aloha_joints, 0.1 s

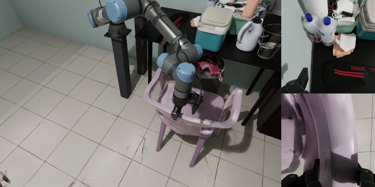R joints -120 -153 -46 -71 90 -28, 667 -749 -16, 0 0 -100, -6 -100 0, 52. L joints -45 -52 -110 -84 71 40, 370 264 447, 50 4 -86, 1 -100 -4, 87. Camera 755 -1327 787, -30 59 -75, 90 43 -3
[-0.789, -0.916, -1.922, -1.460, 1.244, 0.689, 0.99, -2.091, -2.669, -0.796, -1.244, 1.573, -0.483, 0.59]

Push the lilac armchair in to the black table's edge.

[-0.789, -0.916, -1.922, -1.460, 1.244, 0.689, 0.99, -2.052, -2.657, -0.818, -1.235, 1.574, -0.467, 0.59]
